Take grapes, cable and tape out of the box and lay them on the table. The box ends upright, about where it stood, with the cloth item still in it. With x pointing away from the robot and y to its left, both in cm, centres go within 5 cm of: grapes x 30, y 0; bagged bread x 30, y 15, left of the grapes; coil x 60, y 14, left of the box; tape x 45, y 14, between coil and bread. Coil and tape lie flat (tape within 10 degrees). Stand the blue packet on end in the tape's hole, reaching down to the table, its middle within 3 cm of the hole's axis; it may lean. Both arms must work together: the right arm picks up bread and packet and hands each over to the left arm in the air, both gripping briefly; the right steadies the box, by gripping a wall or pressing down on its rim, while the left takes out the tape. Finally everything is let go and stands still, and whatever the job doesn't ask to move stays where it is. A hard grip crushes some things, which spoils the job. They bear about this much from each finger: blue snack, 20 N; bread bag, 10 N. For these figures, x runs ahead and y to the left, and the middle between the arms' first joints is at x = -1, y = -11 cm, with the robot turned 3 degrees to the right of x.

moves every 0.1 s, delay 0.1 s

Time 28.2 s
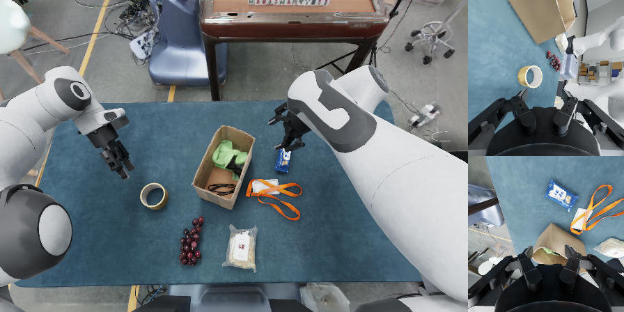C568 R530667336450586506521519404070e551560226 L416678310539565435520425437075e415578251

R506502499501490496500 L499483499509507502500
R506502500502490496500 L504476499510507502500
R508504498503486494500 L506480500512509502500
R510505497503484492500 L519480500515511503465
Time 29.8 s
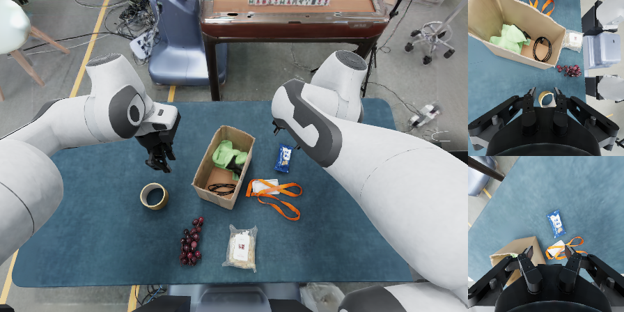C568 R542672334481598495581513443070e549561228 L454666313517594472488473404040e430555223

R504502498502493497500 L519504502505503500500
R506501498502490496500 L523504504507504499500
R506502498502490495500 L537506502509505499500
R504501498502494497500 L525505498505503500500
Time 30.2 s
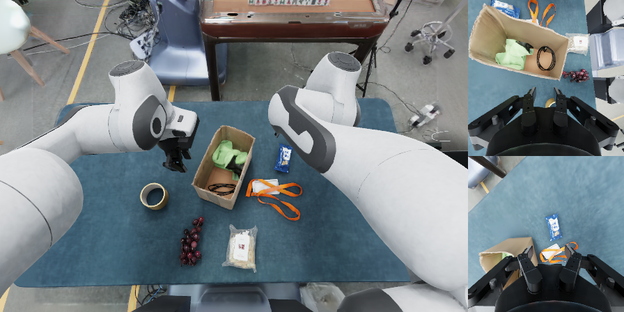C568 R544673334488599496588509453070e549561228 L465668314517596479481483403040e433555222

R505504498502493497500 L519503501505503500500
R506506498502490496500 L523503504507505500500
R506507499502489495500 L536505502508506499500
R506519501502490495500 L532506499507504500500
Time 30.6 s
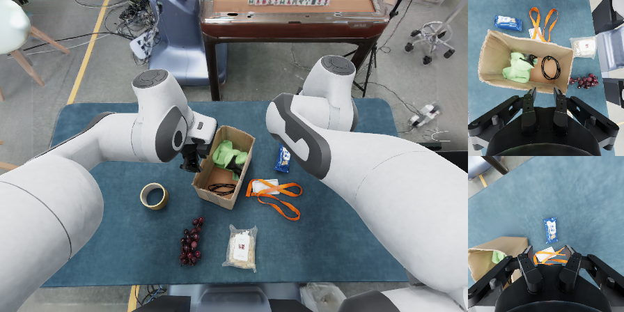C568 R546675334494600497594505465070e549561228 L477670314516598487475492404040e435554220

R508530504502490496500 L521505503506503500500
R506528504502493497500 L512503503504502500500
R503522504501497499500 L507502500
R501515503
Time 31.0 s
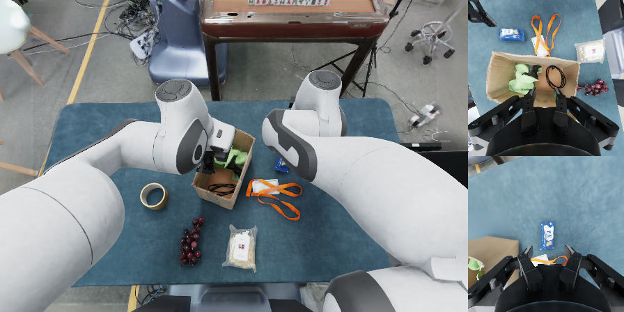C568 R548686335500600499597500476070e548565232 L485671315516598493471498404040e437554220

R501519503500499500500 L498501500
R501520504
R500509502
R499505502
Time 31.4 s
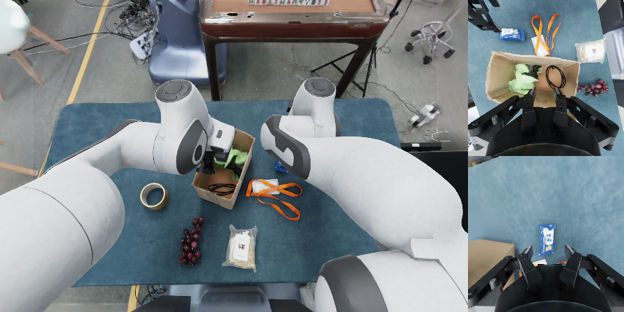C568 R549692336501600499597499477070e547567236 L485671315516598493471498404040e437554220

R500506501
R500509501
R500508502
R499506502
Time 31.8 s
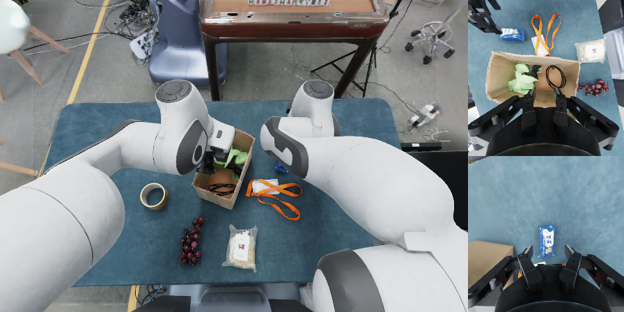C568 R549695337501600500597499477070e547569237 L485671315516598494471499404040e437554220

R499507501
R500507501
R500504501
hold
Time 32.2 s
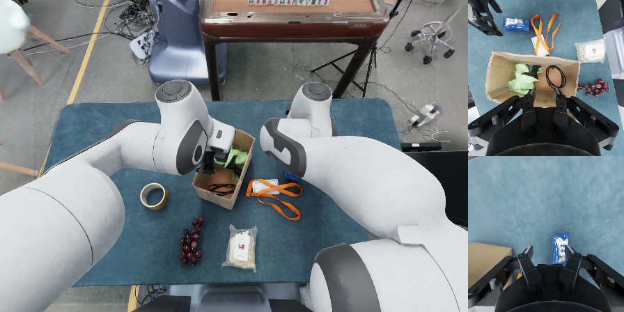C568 R549698337501600500597499477070e547570239 L485671315516598494471499404040e437554220

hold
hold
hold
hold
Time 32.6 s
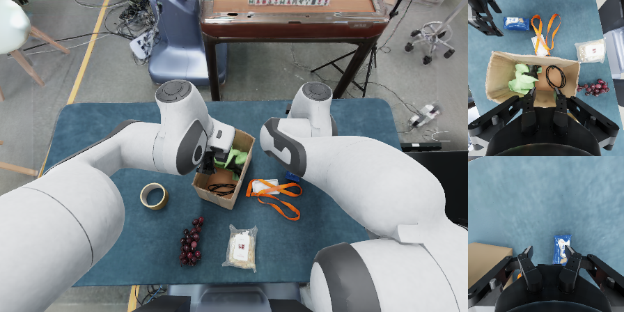C568 R549698338501600500597499477070e547570239 L485671315516598494471499404040e437554220

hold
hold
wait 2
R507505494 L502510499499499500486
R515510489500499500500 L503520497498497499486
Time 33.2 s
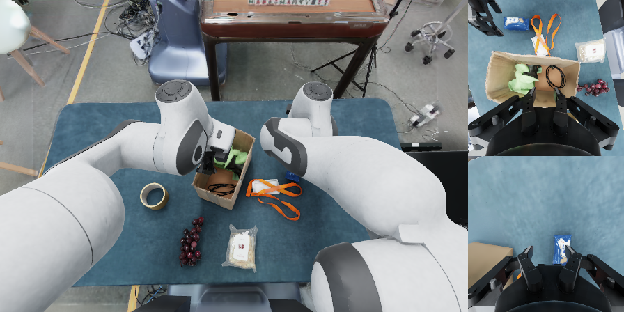C568 R549698337500600499597500477070e548570239 L485671314516598493471498404039e437555221

R521515486 L506532496497496499489
R520516487 L507536497497496499500
R511510492 L506524498499497499500
R506512496501499501500 L506523499
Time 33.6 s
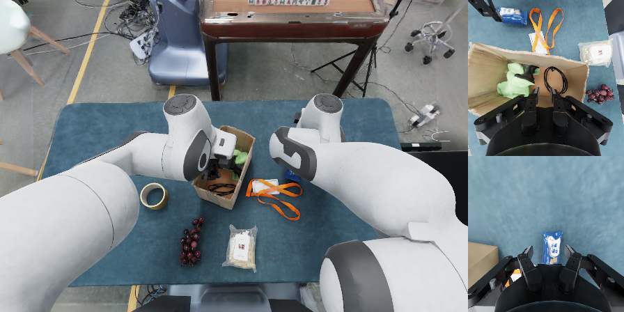C568 R557704332500600499597500478070e550570239 L487684313517598491476495403026e439558226

R504516498 L506527497
R504516498 L506526498
R502517500 L507528499
R498516502 L506526499
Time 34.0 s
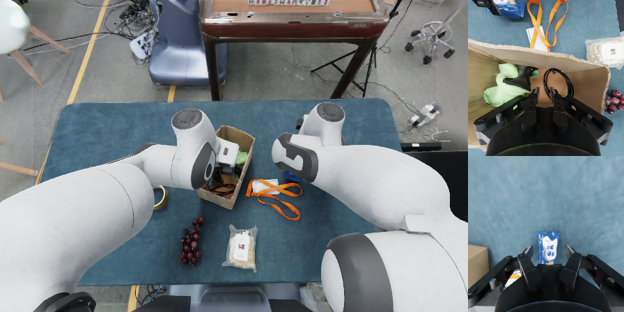C568 R559709330499600500598501479070e551572241 L489694311518598491476496403026e441561232

R499513502 L505521499
R501509502 L505521499
R501503502 L504517500
R500504502 L505522499
